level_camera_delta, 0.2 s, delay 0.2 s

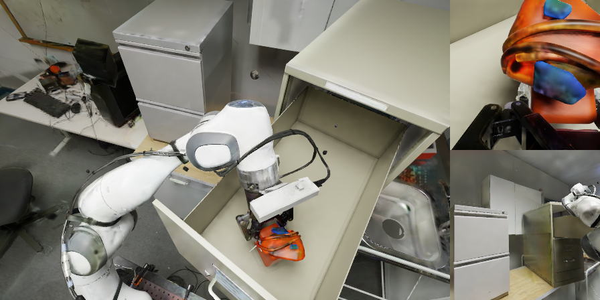R 113 583 191, 22 86 -47, -91 0 -42, 57. Camera 1110, 0 77 63, 100 0 0

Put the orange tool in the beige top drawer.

R501503503499499500459
